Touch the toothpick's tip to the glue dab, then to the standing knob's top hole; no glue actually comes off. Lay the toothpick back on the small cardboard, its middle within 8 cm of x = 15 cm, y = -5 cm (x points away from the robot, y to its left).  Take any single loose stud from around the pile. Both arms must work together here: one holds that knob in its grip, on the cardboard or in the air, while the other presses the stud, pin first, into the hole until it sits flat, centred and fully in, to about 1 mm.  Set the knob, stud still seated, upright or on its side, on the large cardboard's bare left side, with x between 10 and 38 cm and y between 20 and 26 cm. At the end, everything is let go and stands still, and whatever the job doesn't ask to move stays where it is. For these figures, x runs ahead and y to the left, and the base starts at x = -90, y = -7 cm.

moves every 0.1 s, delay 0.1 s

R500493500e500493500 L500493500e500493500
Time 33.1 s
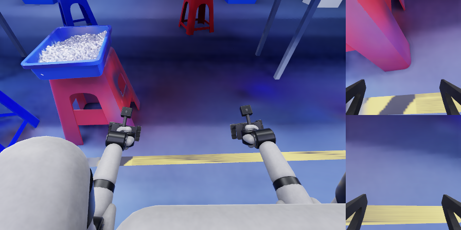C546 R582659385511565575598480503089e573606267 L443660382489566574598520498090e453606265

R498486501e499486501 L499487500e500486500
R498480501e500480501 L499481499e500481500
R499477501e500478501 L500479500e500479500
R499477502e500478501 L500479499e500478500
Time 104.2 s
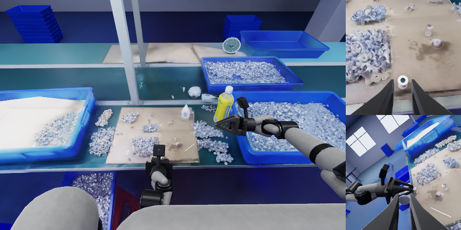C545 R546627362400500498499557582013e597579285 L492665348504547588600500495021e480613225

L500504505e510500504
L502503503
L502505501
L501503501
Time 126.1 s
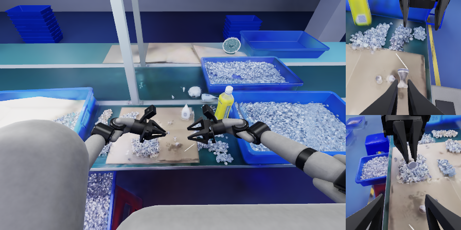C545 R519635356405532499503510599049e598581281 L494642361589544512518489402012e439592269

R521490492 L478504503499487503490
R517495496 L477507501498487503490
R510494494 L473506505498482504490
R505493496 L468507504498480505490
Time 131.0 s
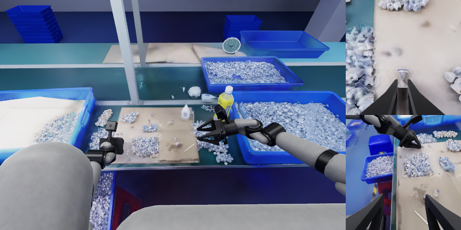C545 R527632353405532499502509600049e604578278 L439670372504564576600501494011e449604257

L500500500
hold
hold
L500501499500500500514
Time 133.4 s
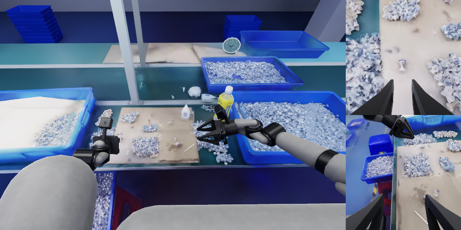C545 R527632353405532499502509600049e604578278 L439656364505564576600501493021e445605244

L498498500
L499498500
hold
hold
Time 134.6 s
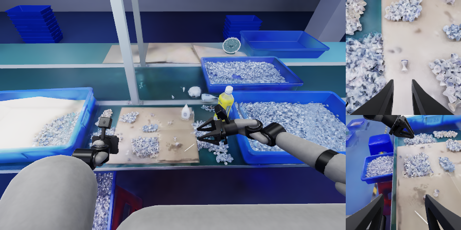C545 R527632353405532499502509600049e604578278 L439655364505564576600501493021e445605244

hold
hold
hold
hold
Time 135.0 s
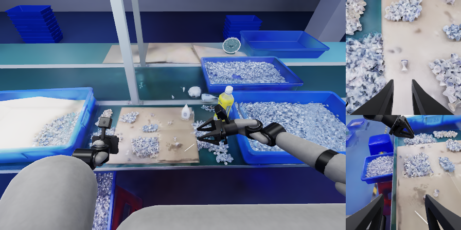C545 R527632353405532499502509600049e604578278 L439655364505564576600501493021e445605244

done
